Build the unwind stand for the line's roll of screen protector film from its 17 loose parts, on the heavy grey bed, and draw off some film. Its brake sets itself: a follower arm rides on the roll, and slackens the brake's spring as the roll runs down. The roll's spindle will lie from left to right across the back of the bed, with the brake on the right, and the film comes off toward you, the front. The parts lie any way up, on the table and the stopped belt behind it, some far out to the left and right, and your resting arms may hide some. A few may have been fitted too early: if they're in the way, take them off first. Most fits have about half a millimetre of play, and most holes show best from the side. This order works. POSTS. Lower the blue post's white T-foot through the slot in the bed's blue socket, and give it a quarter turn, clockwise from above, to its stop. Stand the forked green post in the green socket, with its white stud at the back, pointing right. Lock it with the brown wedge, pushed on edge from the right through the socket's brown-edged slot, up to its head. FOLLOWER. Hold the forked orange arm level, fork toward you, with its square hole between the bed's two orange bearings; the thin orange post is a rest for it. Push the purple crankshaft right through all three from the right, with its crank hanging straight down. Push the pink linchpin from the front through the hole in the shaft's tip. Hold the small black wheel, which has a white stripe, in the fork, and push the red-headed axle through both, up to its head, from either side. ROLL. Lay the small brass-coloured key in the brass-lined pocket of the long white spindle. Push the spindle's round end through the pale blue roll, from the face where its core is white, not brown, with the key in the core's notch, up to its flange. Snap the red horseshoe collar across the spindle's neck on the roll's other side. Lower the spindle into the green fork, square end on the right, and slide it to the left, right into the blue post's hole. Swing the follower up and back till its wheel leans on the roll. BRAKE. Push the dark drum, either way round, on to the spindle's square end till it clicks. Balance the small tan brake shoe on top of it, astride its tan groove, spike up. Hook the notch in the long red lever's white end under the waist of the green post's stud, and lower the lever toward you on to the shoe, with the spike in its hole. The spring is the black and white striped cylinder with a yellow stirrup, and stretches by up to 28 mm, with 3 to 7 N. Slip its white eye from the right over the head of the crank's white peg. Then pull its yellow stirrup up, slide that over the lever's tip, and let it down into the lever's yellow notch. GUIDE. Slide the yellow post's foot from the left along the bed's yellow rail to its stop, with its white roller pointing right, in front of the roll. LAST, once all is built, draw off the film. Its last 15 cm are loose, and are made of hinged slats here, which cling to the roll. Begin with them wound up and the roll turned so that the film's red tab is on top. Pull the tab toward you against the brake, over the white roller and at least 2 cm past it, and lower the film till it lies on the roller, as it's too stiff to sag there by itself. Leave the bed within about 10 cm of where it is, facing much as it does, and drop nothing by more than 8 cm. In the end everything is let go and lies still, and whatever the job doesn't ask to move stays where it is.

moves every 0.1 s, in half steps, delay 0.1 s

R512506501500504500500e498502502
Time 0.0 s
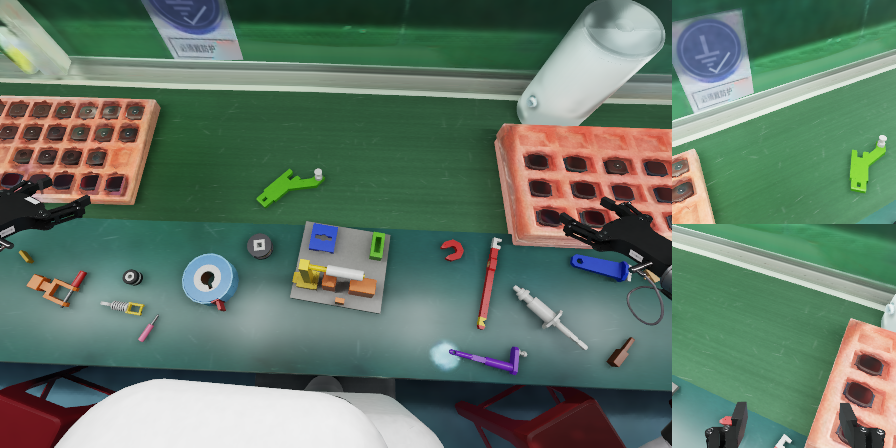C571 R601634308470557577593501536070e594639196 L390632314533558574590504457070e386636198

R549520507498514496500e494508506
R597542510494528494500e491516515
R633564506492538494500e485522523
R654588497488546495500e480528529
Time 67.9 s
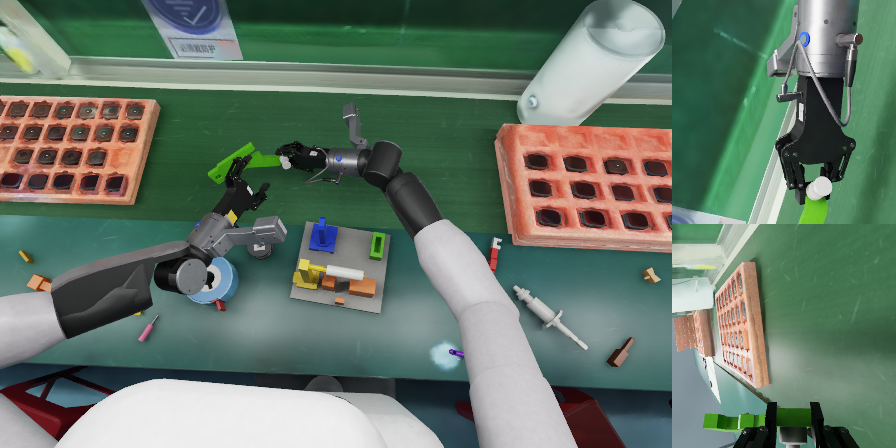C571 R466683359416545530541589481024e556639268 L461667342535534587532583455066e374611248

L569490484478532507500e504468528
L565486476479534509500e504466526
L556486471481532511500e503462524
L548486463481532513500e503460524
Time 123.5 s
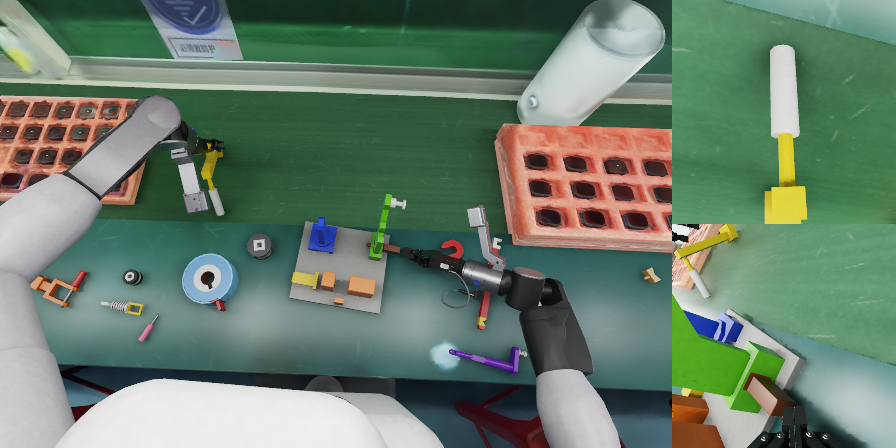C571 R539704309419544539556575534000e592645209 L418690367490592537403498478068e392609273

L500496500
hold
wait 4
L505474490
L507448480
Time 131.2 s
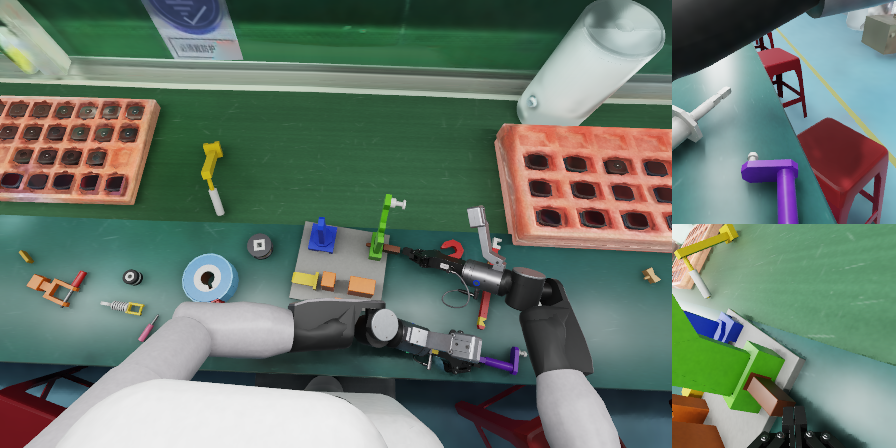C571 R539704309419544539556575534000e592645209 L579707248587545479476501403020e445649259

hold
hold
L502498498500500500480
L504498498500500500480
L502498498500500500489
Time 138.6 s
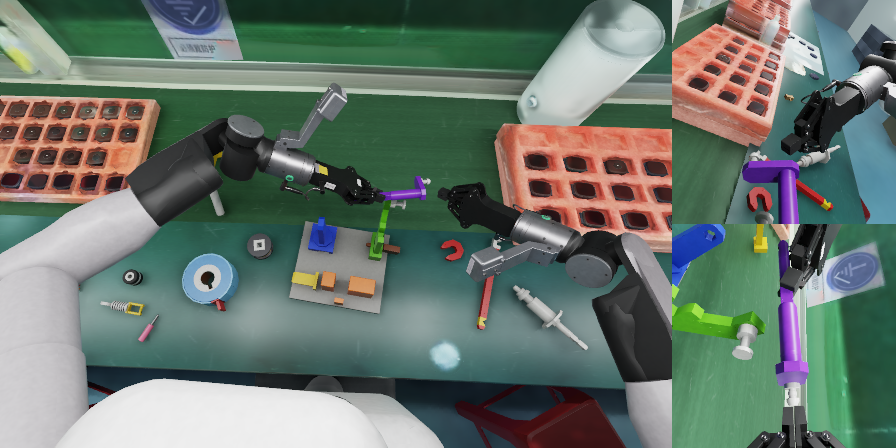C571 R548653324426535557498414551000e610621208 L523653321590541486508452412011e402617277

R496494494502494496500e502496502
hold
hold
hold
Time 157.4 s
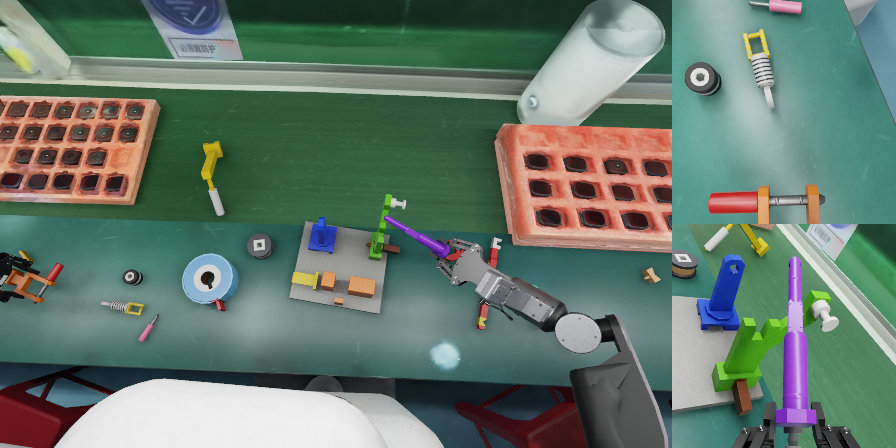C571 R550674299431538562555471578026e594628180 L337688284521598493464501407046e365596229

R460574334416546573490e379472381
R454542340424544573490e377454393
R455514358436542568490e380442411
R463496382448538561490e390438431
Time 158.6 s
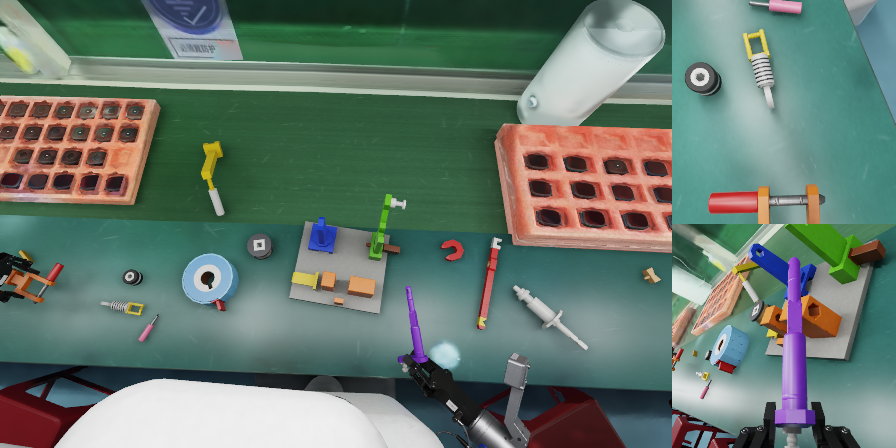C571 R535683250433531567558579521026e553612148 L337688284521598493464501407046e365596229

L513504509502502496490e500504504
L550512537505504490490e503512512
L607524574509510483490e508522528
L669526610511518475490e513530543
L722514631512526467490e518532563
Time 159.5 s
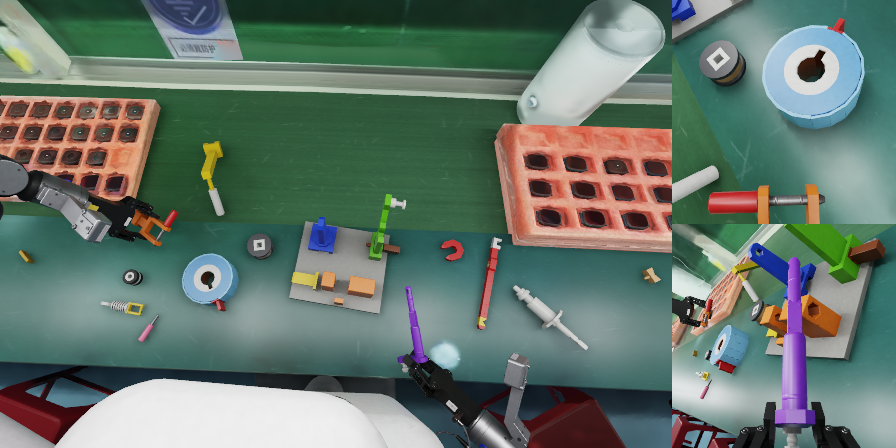C571 R535683250433531567558579521026e553612148 L401687318549587497448527419046e371603246

L745426541507536482490e541484584
L704434530507532484490e534488566
L678432499506534492490e538474564
L703424470502538496490e549456577
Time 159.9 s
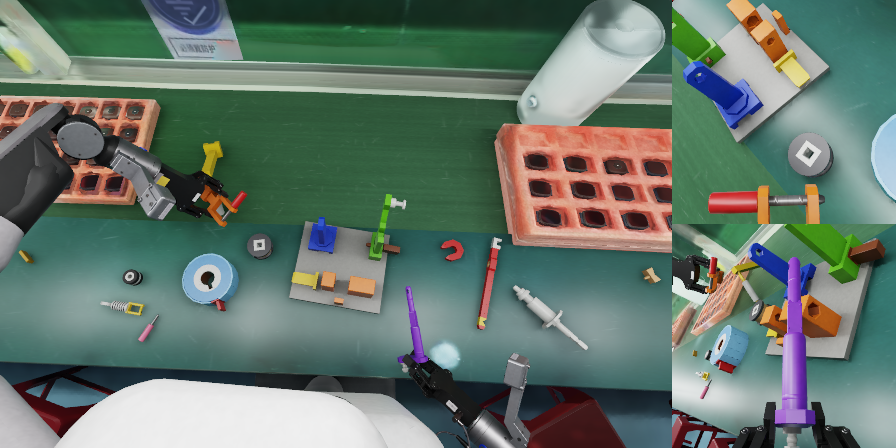C571 R535683250433531567558579521026e553612148 L439676325557582490436536431046e378600260

L747402439504552496490e568436592
L689422414502548506490e567424576
L634444404503540514490e562420558
L592464406503532518490e557422543
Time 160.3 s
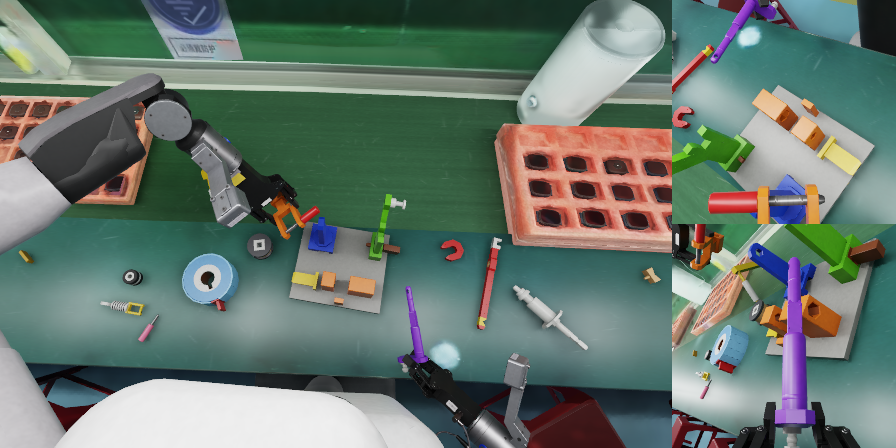C571 R535683250433531567558579521026e553612148 L479660312552582474420536453046e389589274

L557480418501526518490e550432529
L530492438501520516490e539446520
L514498465503512510490e523466511
L505500486502504504490e510486503
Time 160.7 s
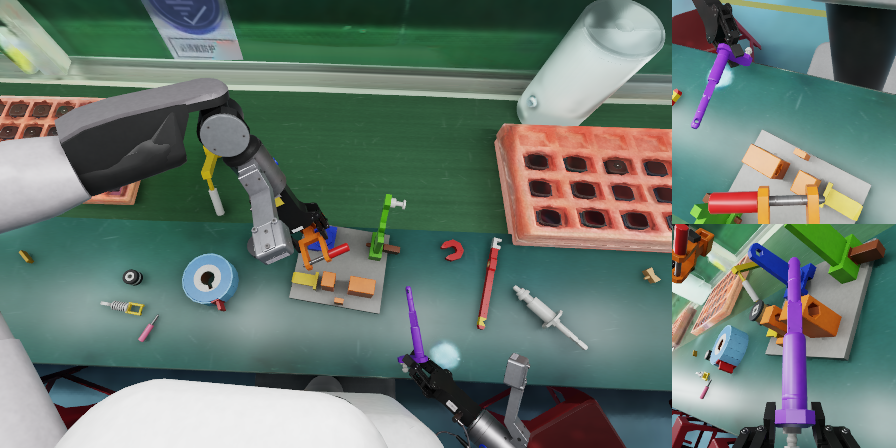C571 R535683250433531567558579521026e553612148 L490656298538587468410527466046e398578280

L500500496
hold
hold
hold
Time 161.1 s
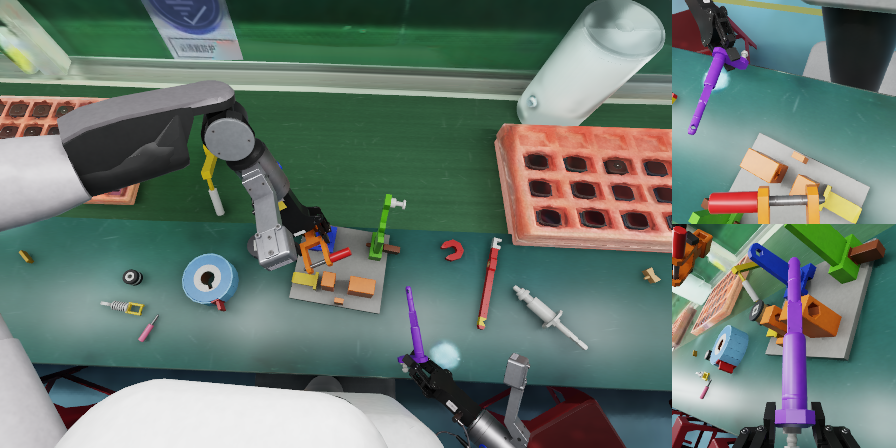C571 R535683250433531567558579521026e553612148 L490656297537587468409526467046e399576280

L504510494500504504490e510500507
L513534479503514512490e535504520
L526564460505526520490e564508536
L535586442508536526490e591514545
L538594432512544527490e609520545
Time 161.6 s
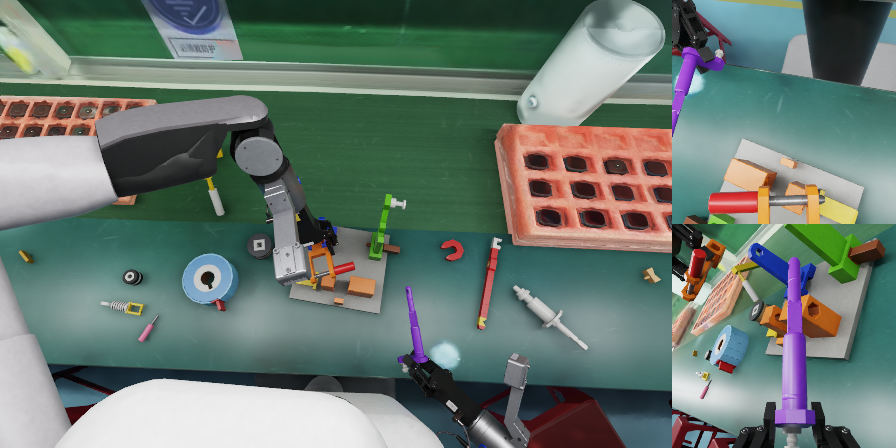C571 R535683250433531567558579521026e553612148 L493665292524591467404518479046e407577284

L542590427513546523490e614522537
L538578430511544519490e608524525
L531560442509536515490e589522517
L520538463506522508490e559514508
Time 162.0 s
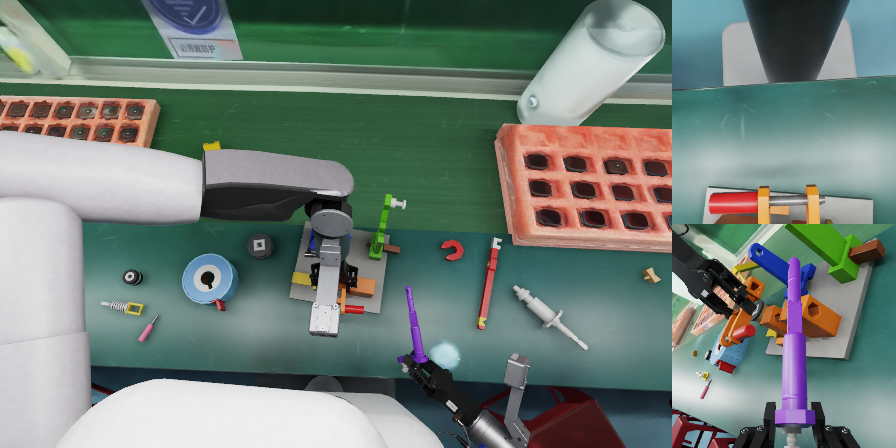C571 R535683250433531567558579521026e553612148 L500681279501596472401504510046e427581291

L509518483504510504490e524506503
L502506496
hold
hold
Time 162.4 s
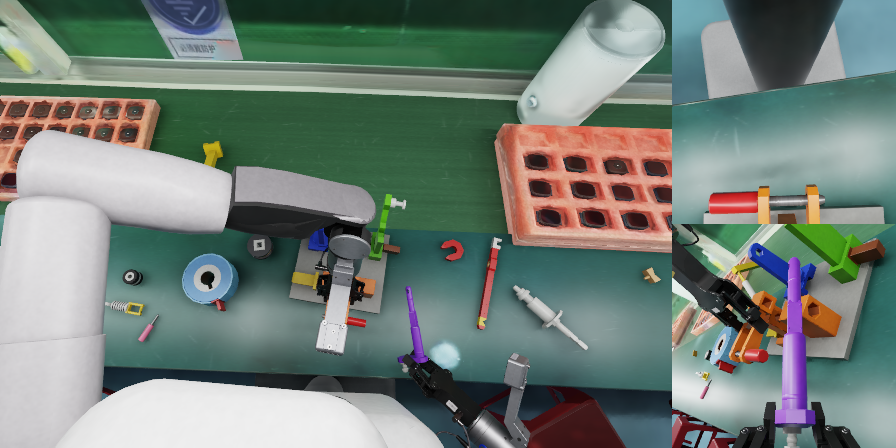C571 R535683250433531567558579521026e553612148 L502684276496597475401500516046e433582292

hold
L500504500
L500506502500500498490
L498506502
L498508500e506488500
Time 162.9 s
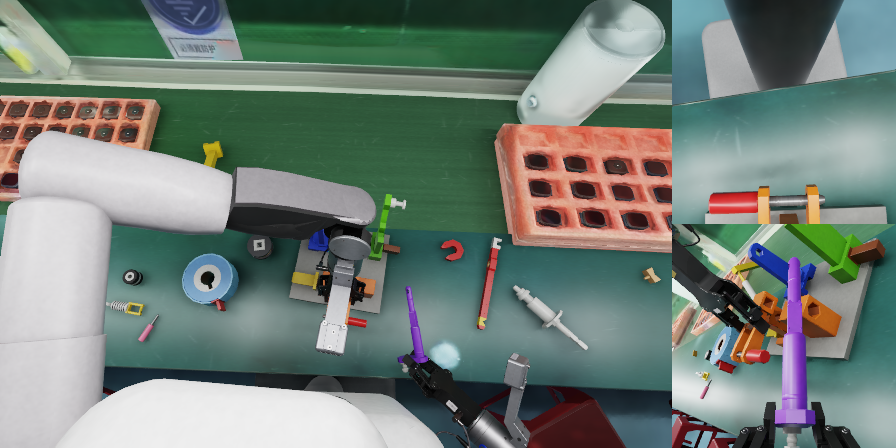C571 R535683250433531567558579521026e553612148 L502685276497597475401501517046e433583292

L498510500e510488499
L496510502
L498508502
L500508500
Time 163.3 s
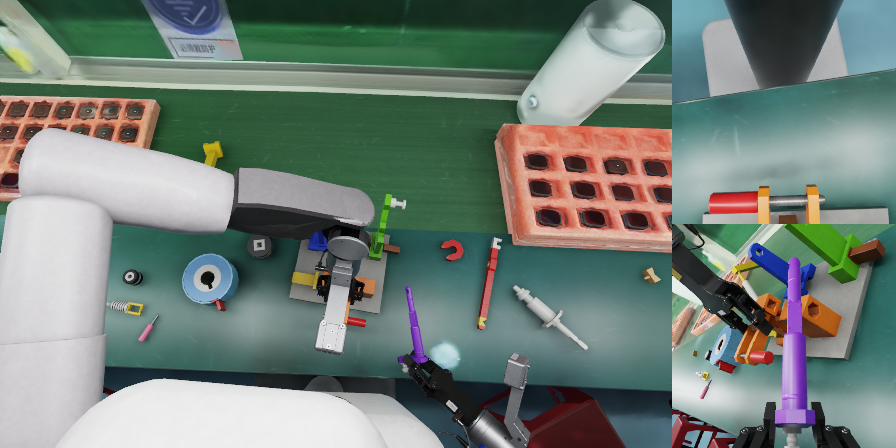C571 R535683250433531567558579521026e553612148 L502687276497597475401501516046e434582292

L500508498
L498510498
L498510500
L500508500
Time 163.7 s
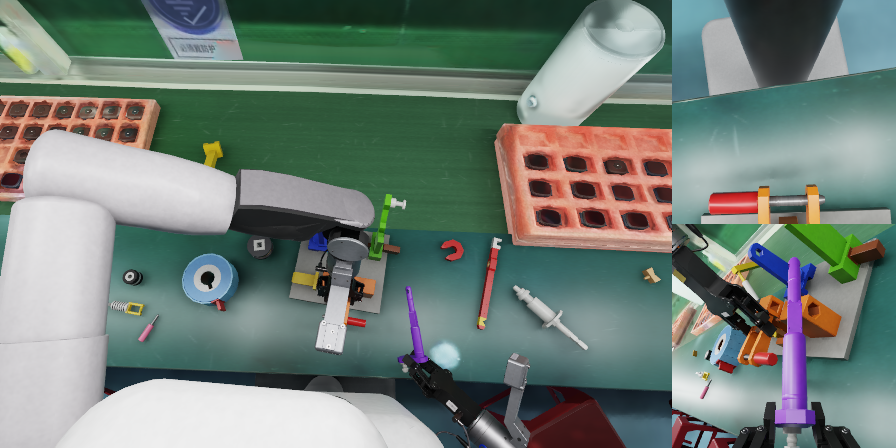C571 R535683250433531567558579521026e553612148 L502688276497597475401501516046e434583292

L500508500
L500510498
L500510498
L500508498
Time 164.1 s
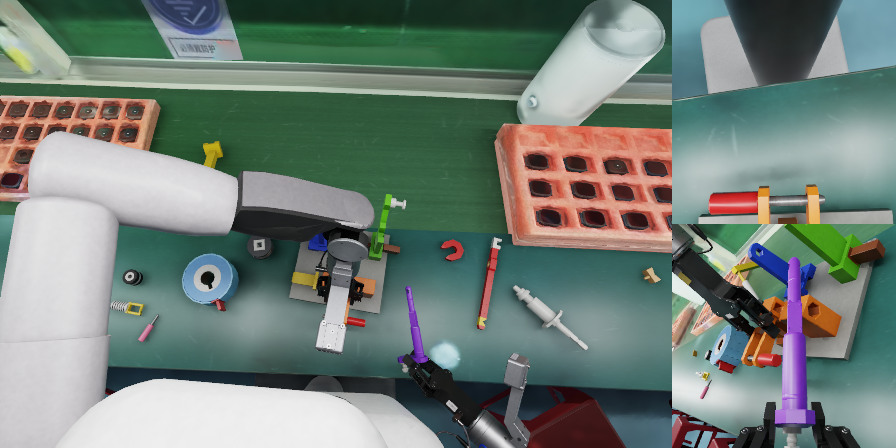C571 R535683250433531567558579521026e553612148 L502690277497597475401501516046e435583292

L500508498
L500510498
L500510500
L500510500
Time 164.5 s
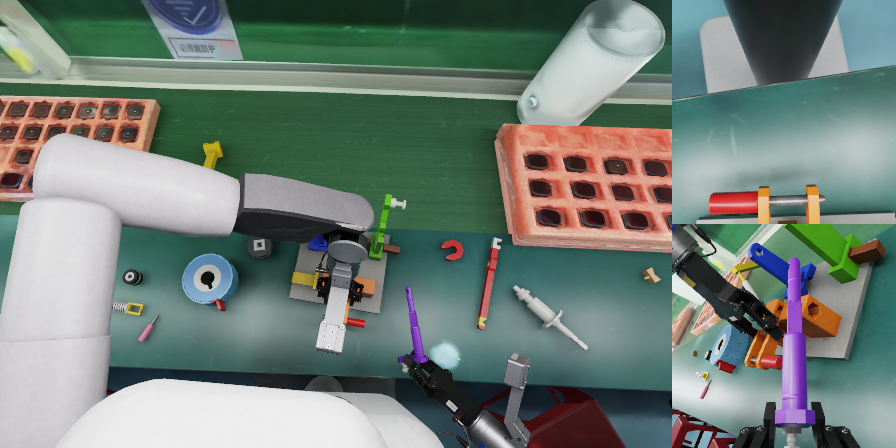C571 R535683250433531567558579521026e553612148 L502691276497597475401501516046e435584292

L500510500
L500510498
L500510498
L500508498
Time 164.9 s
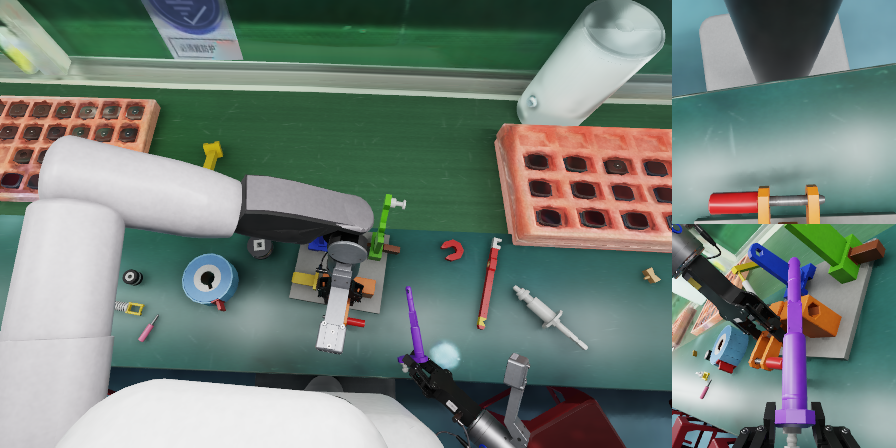C571 R535683250433531567558579521026e553612148 L502693277497597475401501516046e436585292

L500508498
L500510498
L500508498
L500506498
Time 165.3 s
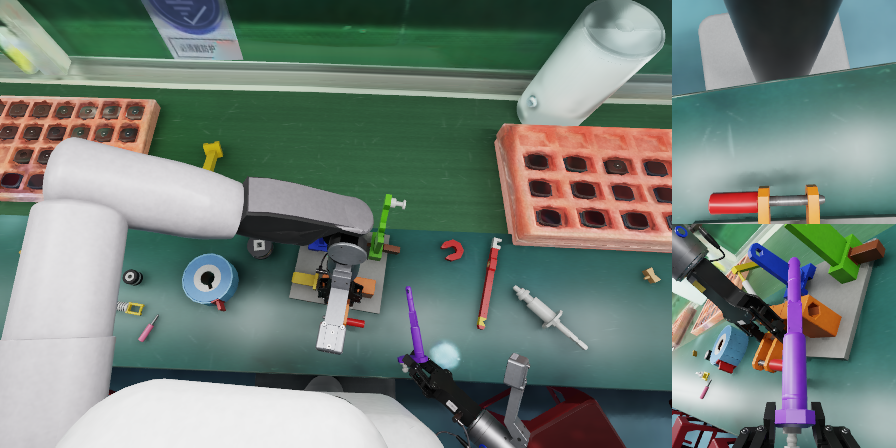C571 R535683250433531567558579521026e553612148 L502694276497597475401501516046e436586292

L500504500
hold
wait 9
R502502500502498500490e504502502
R502504504506494498490e524506505
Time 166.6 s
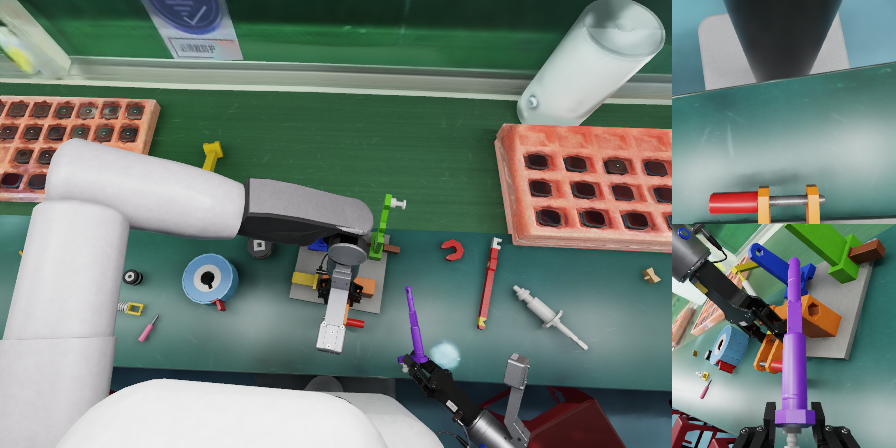C571 R535683250433531567558579521026e554613149 L502695276497597475401501517046e436587292

R504508508510486493490e553510511
R505512512511478491490e577514521
R509516517513472489490e598516534
R515516521517468485490e613516547
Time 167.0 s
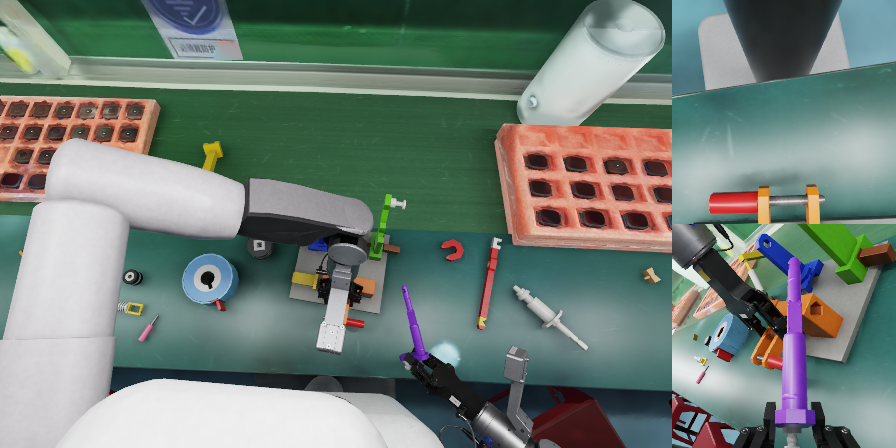C571 R537685252428530562559574532026e565614152 L502695276497597475401501517046e436587292

R522518527519464483490e622510563
R530518530521462481490e623504577
R536518536521462479490e620496589
R540514540521462477490e610488595
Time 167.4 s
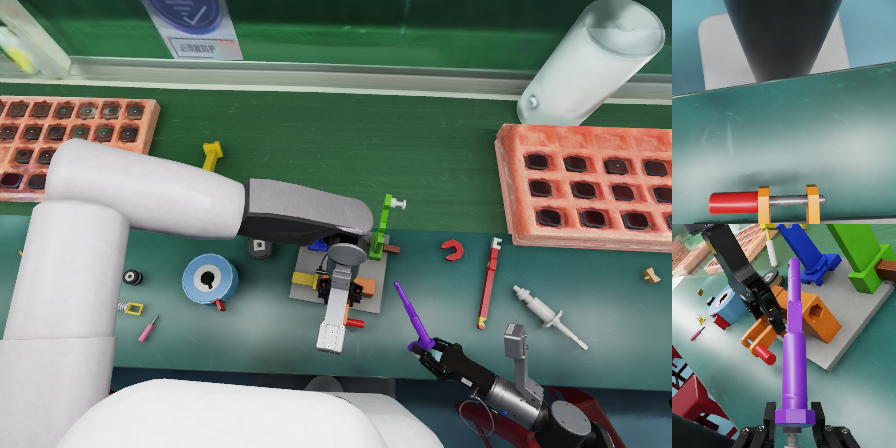C571 R542688257418532548557561556026e587615164 L502695276497597475401501517046e436587292

R543510543521464477490e598480600
R545506547519468479490e582474599
R543502543517470479490e566470592
R538498540515476481490e551470577
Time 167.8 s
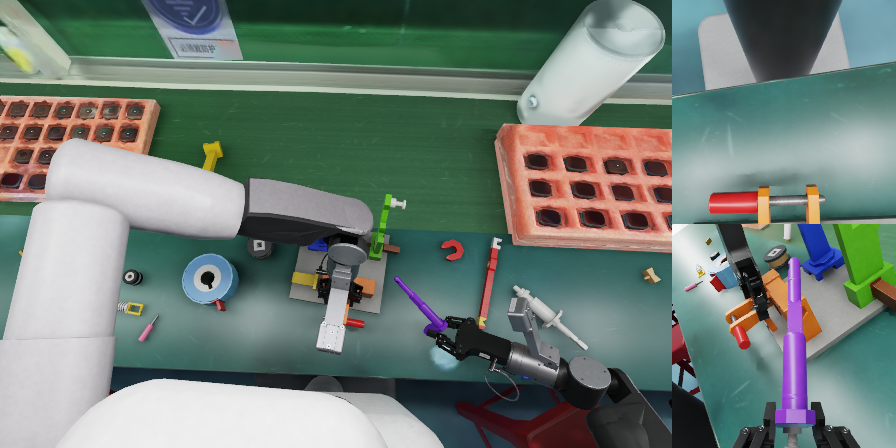C571 R550690265414539533549543575026e605611182 L502695276497597475401501517046e436587292

R530496532511482485490e534476560
R519498519506488492490e520486537
R509500509502494498490e509494517
hold
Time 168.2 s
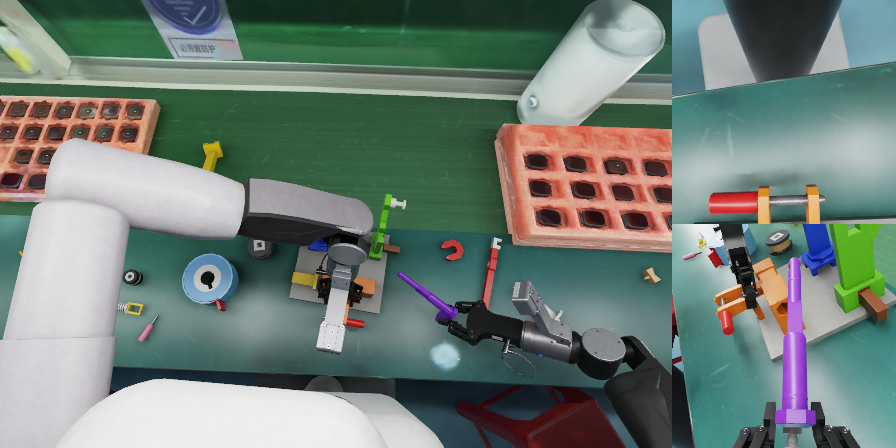C571 R555689271414545527544535583026e612607192 L502695276497597475401501517046e436587292

hold
hold
hold
R498506502504496496490e500500504
R492520506511484483490e505504520
